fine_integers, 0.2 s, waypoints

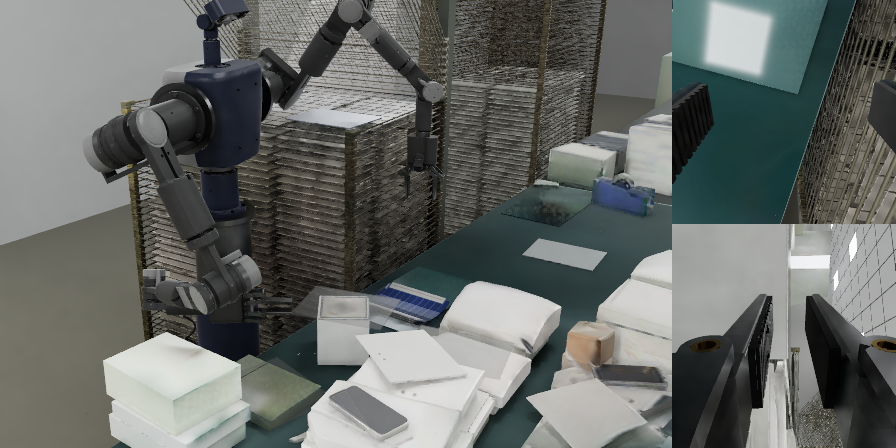R 260 -159 125, 94 34 0, 0 0 100, 18. L 461 408 260, 1 -2 -100, -100 2 -1, 75. Camera 943 -1677 951, -32 88 -34, 94 34 0
25960,-15914,12466,10303,14584,14588,1792,46125,40836,26003,21901,-22396,331,7480

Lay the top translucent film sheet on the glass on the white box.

25533,-16076,12510,10251,14570,14595,1926,46129,40839,26003,21897,-22380,345,7480
